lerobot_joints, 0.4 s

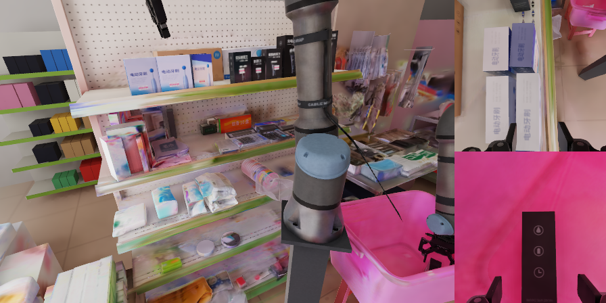R joints -74 -178 -111 5 98 -136, 349 -300 -769, -26 8 -96, 49 87 -6, 77. L joints -3 -99 -56 -124 77 -218, 223 763 186, 22 -15 -96, -81 -58 -9, 45. Camera -504 397 146, 88 22 -43, 23 -97 -5
{"right_j1.pos": -74.3, "right_j2.pos": -177.7, "right_j3.pos": -110.8, "right_j4.pos": 5.3, "right_j5.pos": 98.0, "right_j6.pos": -135.6, "right_grip.pos": 88, "left_j1.pos": -3.4, "left_j2.pos": -98.5, "left_j3.pos": -55.6, "left_j4.pos": -124.1, "left_j5.pos": 76.6, "left_j6.pos": -217.7, "left_grip.pos": 51}

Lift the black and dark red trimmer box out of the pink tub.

{"right_j1.pos": -73.6, "right_j2.pos": -182.8, "right_j3.pos": -107.2, "right_j4.pos": 6.9, "right_j5.pos": 98.2, "right_j6.pos": -135.1, "right_grip.pos": 83, "left_j1.pos": -3.4, "left_j2.pos": -98.5, "left_j3.pos": -55.7, "left_j4.pos": -124.1, "left_j5.pos": 76.6, "left_j6.pos": -217.8, "left_grip.pos": 52}
